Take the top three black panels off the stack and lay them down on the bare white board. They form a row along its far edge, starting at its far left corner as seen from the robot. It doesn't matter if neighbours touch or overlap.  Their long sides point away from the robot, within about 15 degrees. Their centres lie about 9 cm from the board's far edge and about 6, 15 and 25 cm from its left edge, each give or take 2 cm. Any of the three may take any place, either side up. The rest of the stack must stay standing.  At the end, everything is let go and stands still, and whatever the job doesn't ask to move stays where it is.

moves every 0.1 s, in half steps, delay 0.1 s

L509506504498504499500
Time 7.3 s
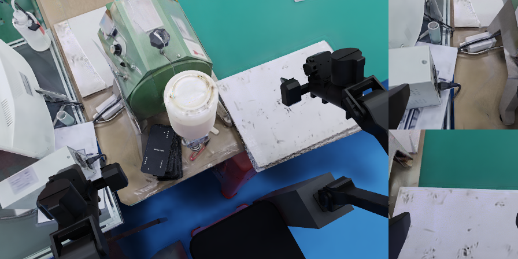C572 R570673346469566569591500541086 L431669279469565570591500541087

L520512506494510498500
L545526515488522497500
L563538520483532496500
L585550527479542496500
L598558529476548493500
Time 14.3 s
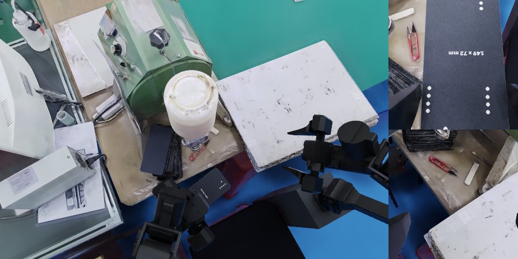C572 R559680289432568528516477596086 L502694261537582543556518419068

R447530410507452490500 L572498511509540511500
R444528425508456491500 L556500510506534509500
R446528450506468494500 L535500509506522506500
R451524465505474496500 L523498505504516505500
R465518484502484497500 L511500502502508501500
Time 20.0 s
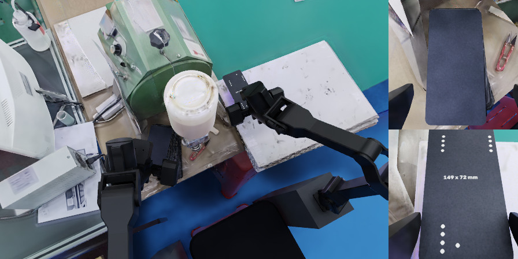C572 R542714343478576561593497537068 L469693291516585551598494480080

R506544499 L497552508
R502538501 L499546504
R501532498 L502538501
R500520500 L502522501
R500514500 L502516501
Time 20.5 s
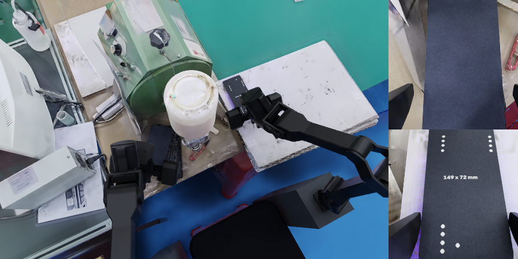C572 R543722342478576561593497537068 L469703293516585551598494480081

R498508499 L502506501
R501502498 L501504498
hold
hold
hold
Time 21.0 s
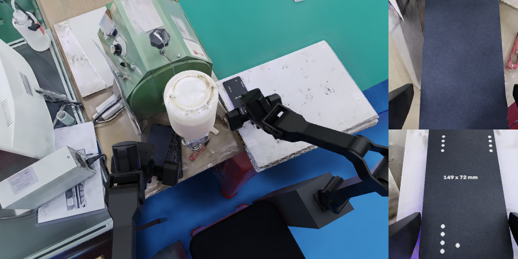C572 R543724342478576561593497537068 L469704293516585551598494480081

hold
R498498499500500500519 L502500501500500500482
R498500499500500500519 L500500500500500500482
R500500500500498500513 L499498502500500500493
L500500500500500500495
L502498501500500500495
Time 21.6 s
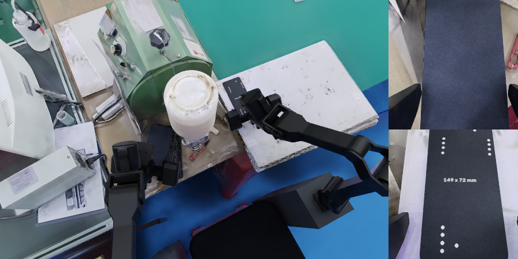C572 R543724342478576561593497537087 L469704293516585551598494480068

L500502500500500500495
L499500502500500500505
hold
hold
hold
hold
